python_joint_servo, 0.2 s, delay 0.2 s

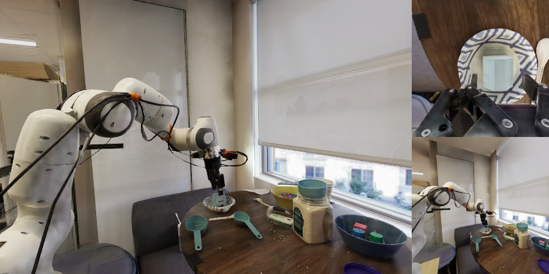R joints -13 14 38 -106 -15 125 -143, 606 232 85, 16 1 -99, -8 -100 -2, 69. Camera 172 -563 407, 43 90 -8, 90 -43 -2
arm.servo_j([-0.228, 0.247, 0.663, -1.855, -0.264, 2.184, -2.499])
arm.gripper.move(0.069)

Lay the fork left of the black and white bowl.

arm.servo_j([-0.197, 0.373, 0.609, -1.675, -0.270, 2.148, -2.203])
arm.gripper.move(0.046)
